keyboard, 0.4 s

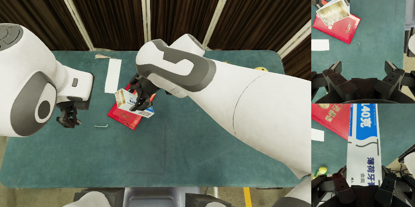R -92 655 263, -63 73 -25, 30 -6 -95, 59. L -235 547 193, 0 100 0, -6 0 -100, 85. Camera 864, 1 93 36, 100 -1 0

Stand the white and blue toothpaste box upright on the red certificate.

R> a5 f1 w42 k4 q1 j13 x40
